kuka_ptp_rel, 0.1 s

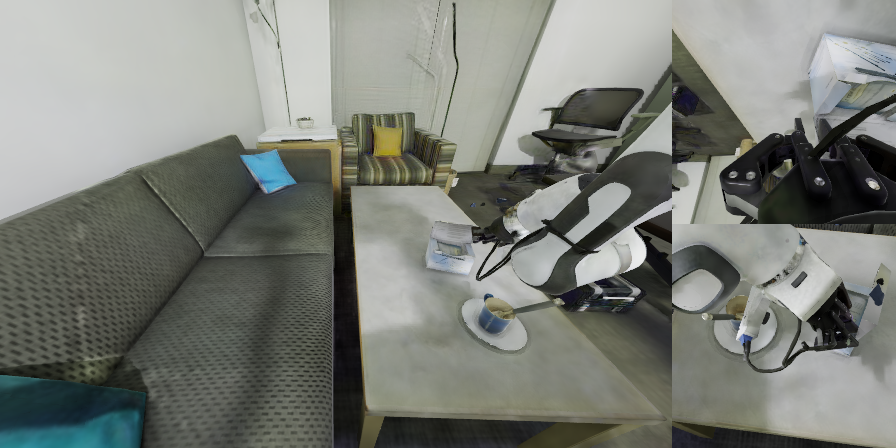R joints 10 89 -15 -80 9 206 20, 711 -63 115, 61 -17 -78, 28 96 1, 24. Camera 266 471 521, 83 -13 -54, -17 -99 -2

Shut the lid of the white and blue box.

PTP_REL {A1 0.06, A2 0.15, A3 -0.09, A4 0.06, A5 0.02, A6 0.19, A7 0.24}
GRIP(33.4)
